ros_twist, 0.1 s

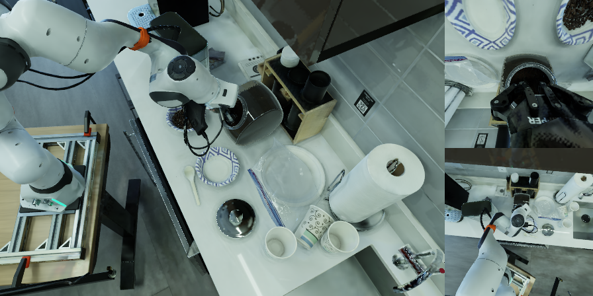R 617 163 128, 41 17 -90, -38 93 0, 19. Camera 544 -410 988, 3 46 -89, 100 -6 0

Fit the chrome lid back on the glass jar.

twist: {linear: {x: 0.000, y: 0.000, z: 0.000}, angular: {x: 0.00, y: 0.00, z: 0.00}}
gripper: {position: 0.018}
